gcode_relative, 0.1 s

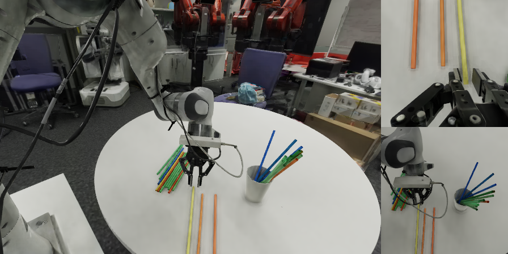R 491 -82 32, -40 -32 -86, -63 78 0, 24. Camera 132 -418 545, 61 62 -49, 72 -69 2

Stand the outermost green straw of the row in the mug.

G91 G1 X10.6 Y14.8 Z3.7 A0.7 B-1.3 C-0.8 S23.8
